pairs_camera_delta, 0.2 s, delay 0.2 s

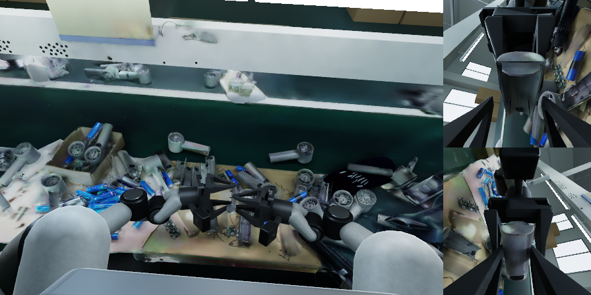R 38 139 714, -97 -15 21, 5 -90 -42, 31. L 25 123 740, 98 -5 20, -4 90 43, 57. Camera 758, 3 -68 -73

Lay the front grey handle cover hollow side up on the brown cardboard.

R: position x=-2 y=+0 z=-3 rotation rx=-0.2 ry=-0.9 rz=-0.3 grip=-31 | L: position x=-2 y=+2 z=+2 rotation rx=+0.4 ry=-0.2 rz=+0.2 grip=+1
